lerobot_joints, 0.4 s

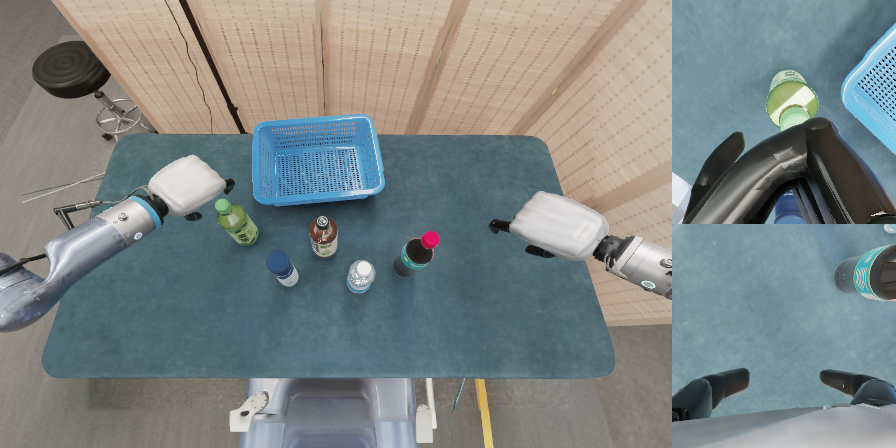R joints 21 -56 56 -64 -4 -52 -113, 447 -336 251, 1 0 -100, 53 85 0, 55, tips -12 93 119, -25 139 134, -27 83 82, -42 84 70, -57 82 62. L joints -60 -51 -7 -90 76 28 12, 512 253 227, 0 -3 -100, 76 -65 2, 63, tips 19 87 126, 34 140 135, 32 80 80, 45 82 66, 61 82 59. Camera 264 -8 740, 38 1 -92, 4 -100 1
{"right_j1.pos": 21.4, "right_j2.pos": -56.4, "right_j3.pos": 56.4, "right_j4.pos": -64.2, "right_j5.pos": -4.0, "right_j6.pos": -51.7, "right_j7.pos": -113.2, "right_grip.pos": 57, "right_thumb_x.pos": -12.3, "right_thumb_y.pos": 93.2, "right_thumb_z.pos": 119.5, "right_index_x.pos": -24.9, "right_index_y.pos": 139.4, "right_index_z.pos": 134.1, "right_middle_x.pos": -27.2, "right_middle_y.pos": 83.0, "right_middle_z.pos": 82.4, "right_ring_x.pos": -41.5, "right_ring_y.pos": 83.7, "right_ring_z.pos": 70.1, "right_little_x.pos": -56.9, "right_little_y.pos": 82.2, "right_little_z.pos": 62.1, "left_j1.pos": -59.8, "left_j2.pos": -50.7, "left_j3.pos": -7.4, "left_j4.pos": -89.6, "left_j5.pos": 75.9, "left_j6.pos": 27.5, "left_j7.pos": 12.3, "left_grip.pos": 66, "left_thumb_x.pos": 18.7, "left_thumb_y.pos": 87.3, "left_thumb_z.pos": 126.0, "left_index_x.pos": 33.6, "left_index_y.pos": 139.7, "left_index_z.pos": 135.1, "left_middle_x.pos": 31.7, "left_middle_y.pos": 79.9, "left_middle_z.pos": 79.5, "left_ring_x.pos": 44.5, "left_ring_y.pos": 81.7, "left_ring_z.pos": 65.6, "left_little_x.pos": 61.0, "left_little_y.pos": 81.8, "left_little_z.pos": 58.9}

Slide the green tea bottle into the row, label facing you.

{"right_j1.pos": 21.4, "right_j2.pos": -56.4, "right_j3.pos": 56.4, "right_j4.pos": -64.2, "right_j5.pos": -4.0, "right_j6.pos": -51.7, "right_j7.pos": -113.2, "right_grip.pos": 64, "right_thumb_x.pos": -12.0, "right_thumb_y.pos": 94.0, "right_thumb_z.pos": 118.6, "right_index_x.pos": -24.9, "right_index_y.pos": 139.2, "right_index_z.pos": 134.1, "right_middle_x.pos": -27.2, "right_middle_y.pos": 83.0, "right_middle_z.pos": 82.4, "right_ring_x.pos": -41.5, "right_ring_y.pos": 83.7, "right_ring_z.pos": 70.1, "right_little_x.pos": -56.9, "right_little_y.pos": 82.2, "right_little_z.pos": 62.1, "left_j1.pos": -62.2, "left_j2.pos": -52.0, "left_j3.pos": -7.6, "left_j4.pos": -86.8, "left_j5.pos": 78.4, "left_j6.pos": 24.9, "left_j7.pos": 10.2, "left_grip.pos": 65, "left_thumb_x.pos": 18.7, "left_thumb_y.pos": 87.2, "left_thumb_z.pos": 126.0, "left_index_x.pos": 33.6, "left_index_y.pos": 139.7, "left_index_z.pos": 135.1, "left_middle_x.pos": 31.7, "left_middle_y.pos": 79.9, "left_middle_z.pos": 79.5, "left_ring_x.pos": 44.5, "left_ring_y.pos": 81.7, "left_ring_z.pos": 65.6, "left_little_x.pos": 61.0, "left_little_y.pos": 81.8, "left_little_z.pos": 58.9}
